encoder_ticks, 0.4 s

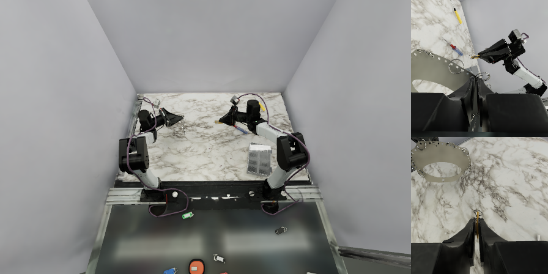R joints 16 98 61 18 -52 -1, 393 -52 178, 35 91 -21, 88 -39 -26, 3. L joints 7 97 46 51 64 -71, 388 187 206, 55 -84 -2, -25 -19 95, 3. Camera -169 50 952, 50 -1 -87, -1 -100 0
2231,3167,2737,2252,1459,2033,3,2123,3155,2569,2625,2778,1237,3

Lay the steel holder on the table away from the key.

2260,3215,2708,2284,1566,1974,0,2231,3131,2545,2545,2823,1316,0
